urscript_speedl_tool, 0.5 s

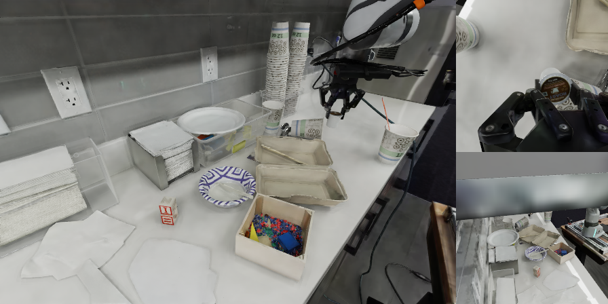R 370 311 712, -1 100 -2, -99 -1 12, 45. Camera 432, 0 54 84, 100 0 0

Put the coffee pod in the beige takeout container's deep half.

speedl(in_tool([0.110, 0.091, 0.021, -0.01, 0.00, 0.00]), a=5)
rq_move(241)
